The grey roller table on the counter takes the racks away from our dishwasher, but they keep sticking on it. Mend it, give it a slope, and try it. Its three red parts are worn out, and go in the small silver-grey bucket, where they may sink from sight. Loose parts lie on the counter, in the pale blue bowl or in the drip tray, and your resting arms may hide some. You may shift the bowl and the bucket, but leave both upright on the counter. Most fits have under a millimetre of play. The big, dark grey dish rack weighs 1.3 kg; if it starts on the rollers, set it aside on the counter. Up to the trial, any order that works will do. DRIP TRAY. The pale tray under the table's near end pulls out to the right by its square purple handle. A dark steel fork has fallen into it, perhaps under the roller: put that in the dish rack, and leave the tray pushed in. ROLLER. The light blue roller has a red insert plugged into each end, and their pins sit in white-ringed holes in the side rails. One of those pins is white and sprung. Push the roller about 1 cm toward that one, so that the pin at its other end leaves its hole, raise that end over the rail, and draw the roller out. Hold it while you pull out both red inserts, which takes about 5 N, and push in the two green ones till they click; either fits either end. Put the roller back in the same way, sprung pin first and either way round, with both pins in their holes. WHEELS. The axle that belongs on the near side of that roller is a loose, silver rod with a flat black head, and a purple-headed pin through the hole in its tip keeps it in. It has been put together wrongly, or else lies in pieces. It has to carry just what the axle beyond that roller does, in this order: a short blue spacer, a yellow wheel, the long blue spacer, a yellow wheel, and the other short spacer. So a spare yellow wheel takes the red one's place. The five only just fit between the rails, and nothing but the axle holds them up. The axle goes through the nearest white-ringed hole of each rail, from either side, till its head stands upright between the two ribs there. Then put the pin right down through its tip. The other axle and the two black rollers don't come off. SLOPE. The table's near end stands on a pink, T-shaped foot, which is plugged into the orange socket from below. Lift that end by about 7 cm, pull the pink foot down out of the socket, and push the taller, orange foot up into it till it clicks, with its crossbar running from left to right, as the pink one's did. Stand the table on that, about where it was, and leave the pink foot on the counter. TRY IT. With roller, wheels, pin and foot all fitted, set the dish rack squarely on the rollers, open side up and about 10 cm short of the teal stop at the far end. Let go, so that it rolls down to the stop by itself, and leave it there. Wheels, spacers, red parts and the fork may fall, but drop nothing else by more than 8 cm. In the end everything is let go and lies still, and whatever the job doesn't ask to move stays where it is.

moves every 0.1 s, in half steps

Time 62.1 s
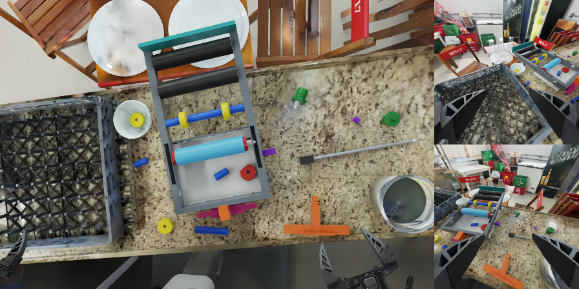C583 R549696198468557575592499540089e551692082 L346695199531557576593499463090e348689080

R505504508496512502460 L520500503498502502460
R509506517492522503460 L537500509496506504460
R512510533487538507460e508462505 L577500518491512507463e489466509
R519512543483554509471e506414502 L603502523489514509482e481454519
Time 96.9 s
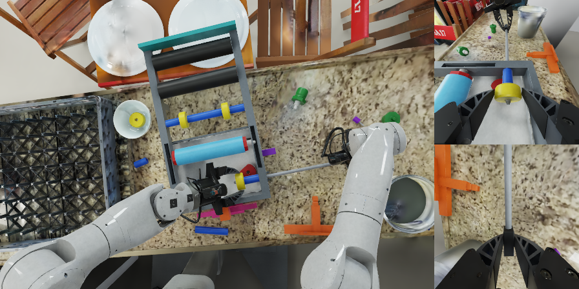C583 R569757239502598479479521596016e539659186 L489748222571569513518500402062e403638187

R502498500508502501490 L489418487509526513500
R500496498516502501490 L489442485517540519500
R500492500522500502490 L485474479522554526500
R500492498520502501490 L482496473522558530500
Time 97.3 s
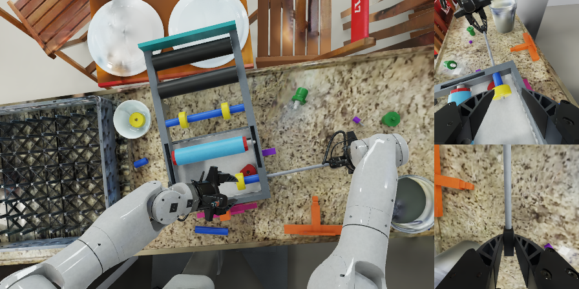C583 R570756239501600491480509597016e541653181 L486740216562579499484511402062e405630179

R498494496518502501490 L482498475522558528500
R498496498514500501490 L484496473522560524500
R496498498510500503490 L484496471523562520500
L484496469521562518500
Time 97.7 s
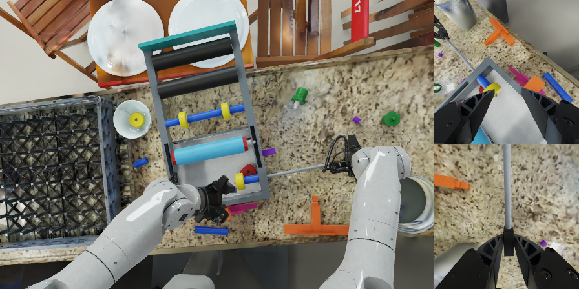C583 R569755239500600500480500598016e543649177 L482740210544589489441519421062e413628174

L484496469521562516500
L486496471521564514500
L484498469519566513500e505496490
L484498471519564513500e496496496
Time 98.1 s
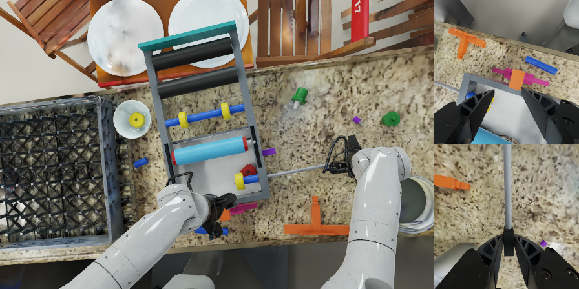C583 R569755239500600500480500598016e543649176 L478741204527595486410520461062e416626170

L488496467515564509500
L488496467515566509500
L486500469517566509500
L486502469517566509500e492494495
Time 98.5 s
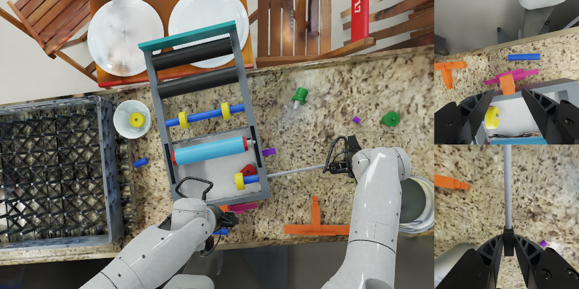C583 R569755239500600500480500598016e543649176 L474741198513598488402514510062e417625168

L482504469515566509500e482496503
L487508463512566505500
L485512463512566507500
L485518463512566507500
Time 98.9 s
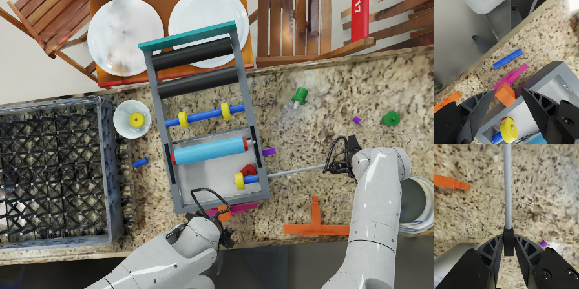C583 R569755239500600500480500598016e543648176 L471743192503600496418505557062e414625169

L485524463510566505500e476512528
L483534461506568502500e473522542
L485540461502568502500
L483552461500566502500
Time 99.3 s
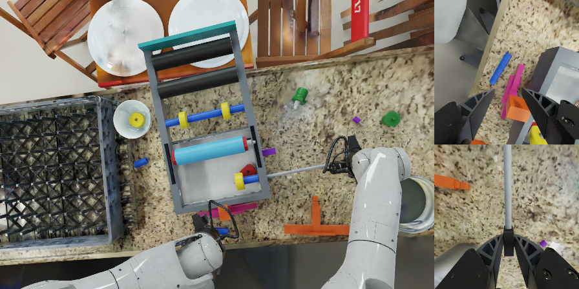C583 R569755239500600500480500598016e543648176 L468750186500600502456499590062e411629176

L485560461498566500500
L485558463496562502500
L487552465496554502500e510534531
L490538475496538500500e513516511
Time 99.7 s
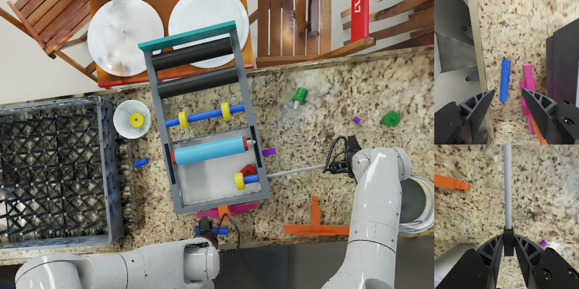C583 R569755239500600500480500598016e543648176 L465761180500600500497500600062e410637185

L493526485498524500500
L498510496500510500500
L500504496
hold
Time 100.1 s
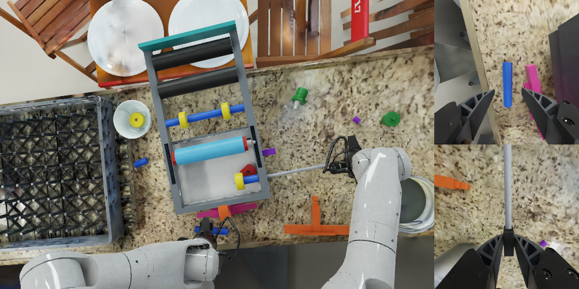C583 R569755239500600500480500598016e543648176 L464764179500600500504500600062e411638185

hold
hold
hold
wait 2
L502512500500500500477
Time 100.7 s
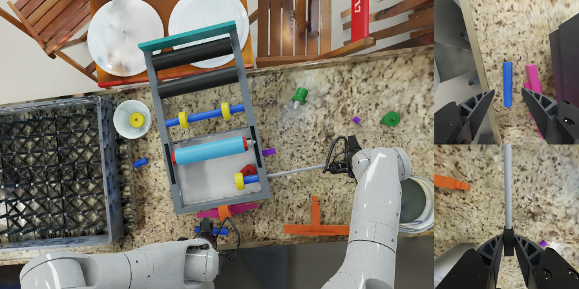C583 R569755239500600500480500598016e543648176 L464764179500600500504500600057e412639186

L502524500500500500477
L502538502500500500487
L502546502
L500538500
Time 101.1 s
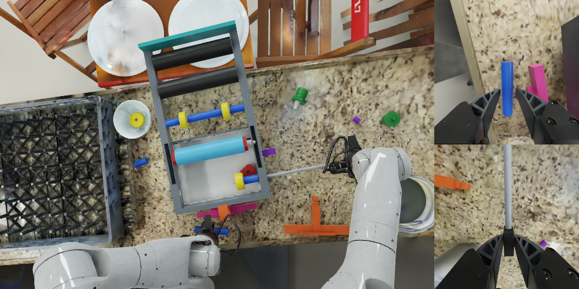C583 R569755239500600500480500598016e543648176 L464771179500600500504500600040e415643188

L500528498
L500514500
L500504500e495508508
Le494506506
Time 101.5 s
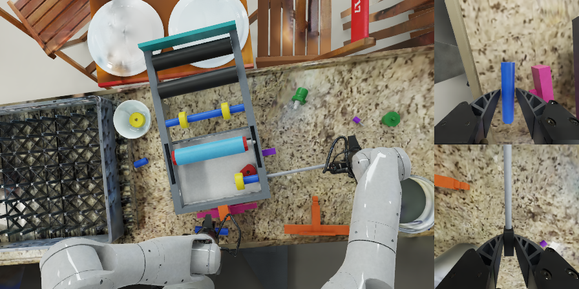C583 R569755239500600500480500598016e543648176 L465774179500600500504500600040e416645189

hold
hold
hold
hold
